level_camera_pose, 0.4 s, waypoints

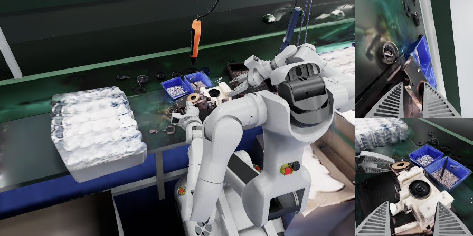R 271 941 1153, -70 69 16, 22 -1 98, 87. L 49 1015 1103, -8 34 94, 15 -92 35, 36. Camera 1081, 0 71 71, 100 0 0
R568735538430569516522499598087 L512754526492534594515408535036

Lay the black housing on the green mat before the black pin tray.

R557734546432573503504499600080 L511749515491534594510407535050
